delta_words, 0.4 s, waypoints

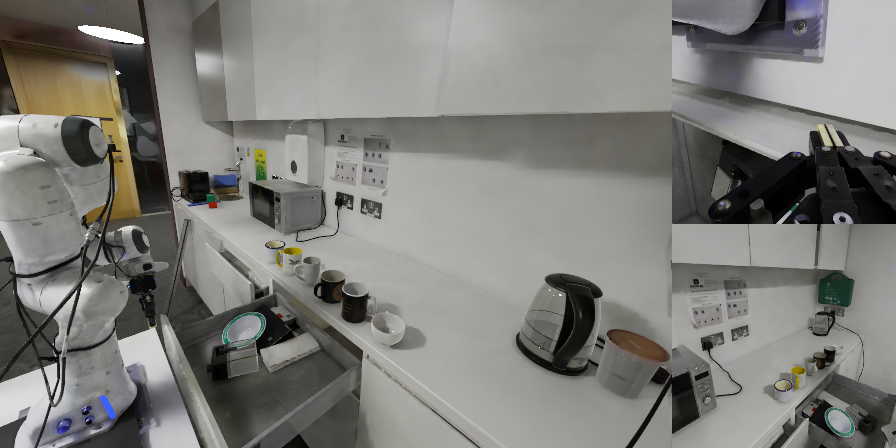R -590 624 761, 37 81 -45, -56 58 59, 1. Camera 571, 1 31 95, 100 -4 0

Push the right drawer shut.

R right 10 down 22 near 6 tipaway 2 tipright 1 open 1
